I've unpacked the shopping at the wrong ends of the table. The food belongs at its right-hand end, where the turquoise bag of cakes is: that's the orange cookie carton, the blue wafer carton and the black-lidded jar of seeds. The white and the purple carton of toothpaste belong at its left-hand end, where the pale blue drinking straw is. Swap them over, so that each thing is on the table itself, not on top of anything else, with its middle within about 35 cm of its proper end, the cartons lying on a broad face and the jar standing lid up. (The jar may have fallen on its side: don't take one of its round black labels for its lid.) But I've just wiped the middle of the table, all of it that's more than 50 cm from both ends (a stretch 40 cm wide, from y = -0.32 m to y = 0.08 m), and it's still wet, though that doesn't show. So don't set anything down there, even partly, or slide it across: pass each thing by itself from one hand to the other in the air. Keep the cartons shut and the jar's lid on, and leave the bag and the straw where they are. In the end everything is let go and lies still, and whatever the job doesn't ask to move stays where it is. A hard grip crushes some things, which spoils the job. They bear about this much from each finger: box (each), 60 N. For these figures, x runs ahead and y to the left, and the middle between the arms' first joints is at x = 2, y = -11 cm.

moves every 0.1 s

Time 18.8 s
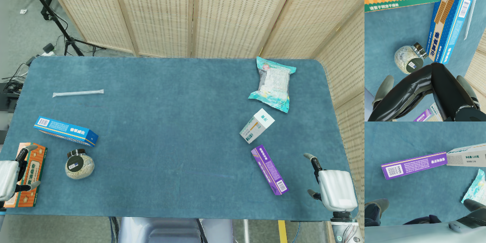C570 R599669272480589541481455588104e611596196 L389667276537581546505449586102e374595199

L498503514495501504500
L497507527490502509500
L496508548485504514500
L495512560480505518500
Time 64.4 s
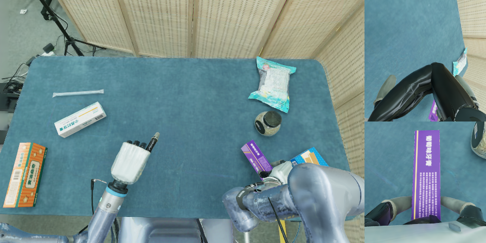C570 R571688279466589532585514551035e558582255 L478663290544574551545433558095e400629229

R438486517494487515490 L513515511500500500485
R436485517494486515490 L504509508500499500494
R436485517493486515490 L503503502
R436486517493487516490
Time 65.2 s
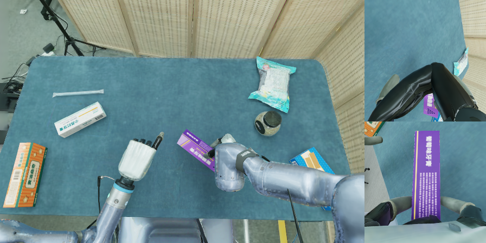C570 R520678291428569489543556571035e559570252 L480666292543574552545433559086e404631229

R436487514492488515490
R442490511493491515490
R451492509494492513490e494524507
R466495506495494508490
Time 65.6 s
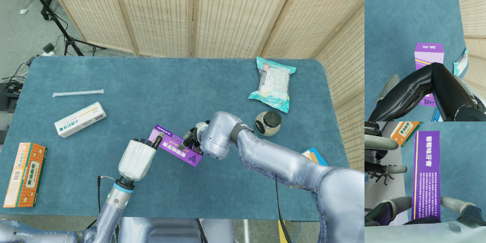C570 R499674296421554472521568570035e557576254 L480666292544574552545433559086e404631230

R475496504496497506490
R487499500497499503490
R494499499
R498499498
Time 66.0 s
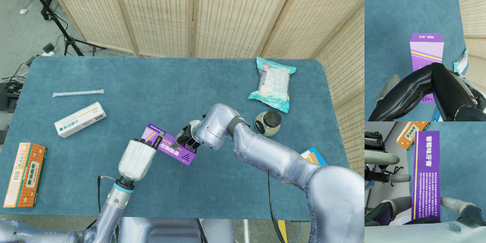C570 R495673297419550469518571568035e555580255 L480666292544574552545433559086e404631230

R498499499
R498499500
R498499500
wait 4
L507508504499500499500
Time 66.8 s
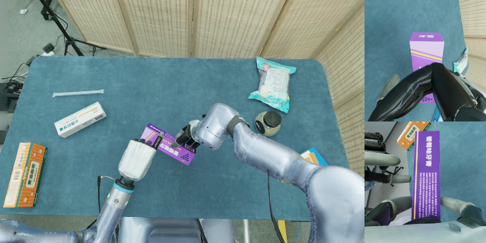C570 R495673297419550469517571568035e555580255 L481667292544574552544432559086e404632230

L514516509499499498500
L514518510
L510515510
L505508506500500500460
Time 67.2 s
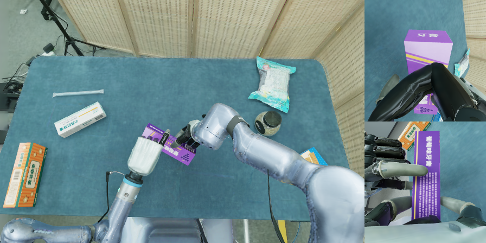C570 R495673297419550469517571568035e555580255 L485673296544573552543432560074e410636230

L502502501500500500460
L501500500500500500460
L501500500500500500460
L501500499500500500460
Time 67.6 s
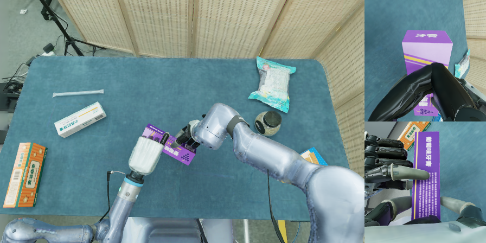C570 R495673297419550469517571568035e555580255 L485673297544574552543432560050e411636230

L501499499500500500460
L500499500
L500499500
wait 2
R500500500501500500539
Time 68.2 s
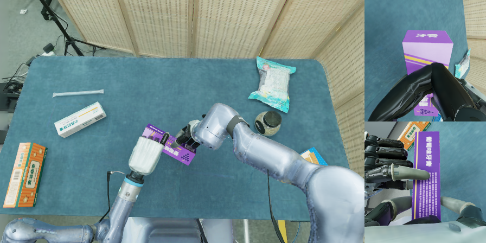C570 R495673297419550469518571568035e555580255 L485673297544574552543433560050e411636230

R500500500501500500539
R500500500500499500527
R501500500500500500507
hold
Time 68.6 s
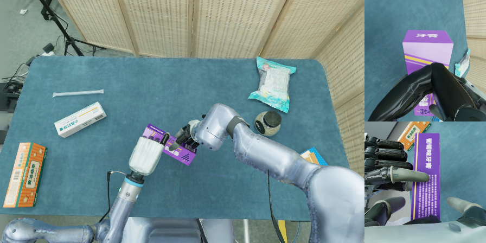C570 R494673297419550469517571569061e555579255 L485673296544574551543432560050e411636230

hold
hold
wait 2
R506495504
R512489509
